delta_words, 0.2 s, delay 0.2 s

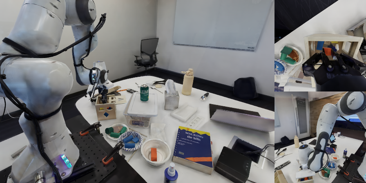R -259 557 882, 0 100 0, -16 0 99, 29. Camera 646, -1 45 89, 100 2 0

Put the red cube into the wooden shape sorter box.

R left 2 up 1 near 2 tipaway 0 open 15
